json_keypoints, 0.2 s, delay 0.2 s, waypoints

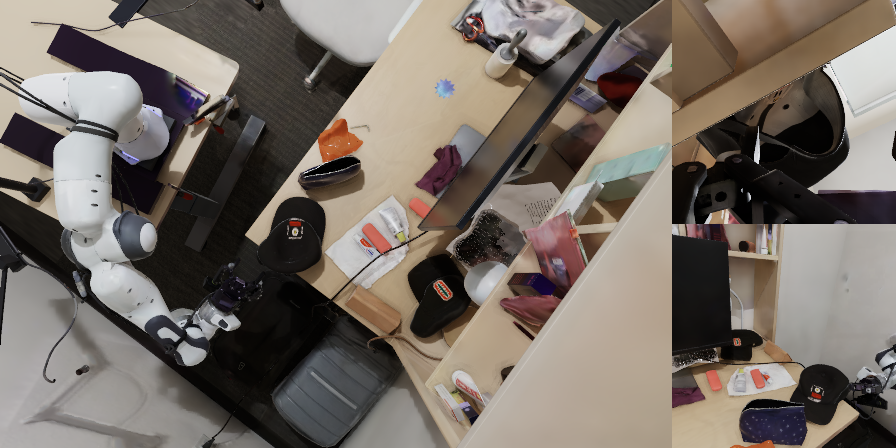R 452 -216 18, 26 94 21, -85 12 51, 88. Camera 660 -52 1360, -3 5 -100, 90 44 0
{"arm": {"points": [420.7, -328.9, -6.5, 497.3, -222.1, -9.5, 406.0, -209.2, 45.9]}}

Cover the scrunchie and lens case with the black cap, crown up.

{"arm": {"points": [420.2, -328.0, -8.9, 493.7, -219.0, -11.9, 402.6, -209.0, 44.2]}}
